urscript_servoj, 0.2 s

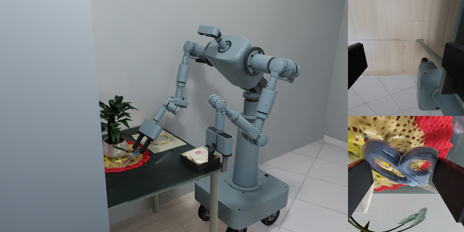R joints -23 99 -147 82 -20 -77 56, 630 -69 65, 64 4 -77, -6 100 0, 67. L joints -155 -90 102 -113 -7 132 -16, 450 403 123, -1 -2 -100, 0 -100 2, 88. Camera 1384 1421 873, -52 -78 -34, -83 56 0
servoj([-0.4093, 1.7281, -2.5622, 1.4234, -0.3503, -1.3454, 0.9782]) # right
rq_move(60) # right
servoj([-2.7107, -1.5637, 1.7776, -1.9644, -0.1304, 2.2963, -0.2808]) # left
rq_move(1) # left

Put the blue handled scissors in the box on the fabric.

servoj([-0.4039, 1.7371, -2.5689, 1.4483, -0.3461, -1.3863, 0.9688]) # right
rq_move(178) # right
servoj([-2.7169, -1.5603, 1.7733, -1.9578, -0.1341, 2.2953, -0.2775]) # left
rq_move(4) # left
